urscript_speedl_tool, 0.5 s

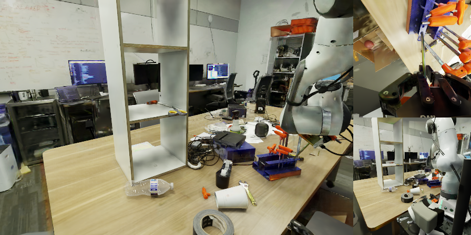R 614 328 751, 37 78 50, -36 -38 85, 9. Camera 536, 0 28 96, 100 0 0

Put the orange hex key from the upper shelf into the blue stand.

speedl(in_tool([0.008, 0.050, 0.011, 0.04, 0.02, -0.54]), a=5)
rq_move(255)
